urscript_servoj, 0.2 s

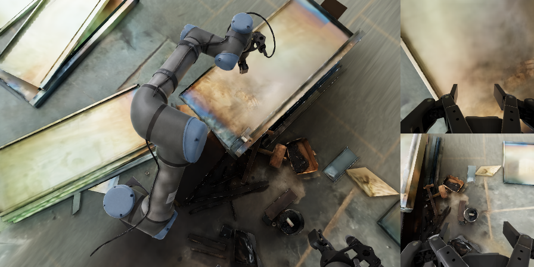R joints -72 -53 -113 -77 83 15, 370 -309 605, 47 2 -89, 2 -100 -1, 88. L joints -72 -127 -73 -67 85 47, 749 333 306, 8 -7 -99, -50 -87 2, 62. Camera 165 15 1511, 19 18 -97, 70 -72 0
servoj([-1.2528, -0.9332, -1.9704, -1.3385, 1.4464, 0.2549]) # right
rq_move(0) # right
servoj([-1.2592, -2.2173, -1.2790, -1.1621, 1.4856, 0.8137]) # left
rq_move(73) # left

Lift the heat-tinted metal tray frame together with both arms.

servoj([-1.2167, -2.3046, -1.1494, -1.1885, 1.5164, 0.6026]) # left
rq_move(74) # left
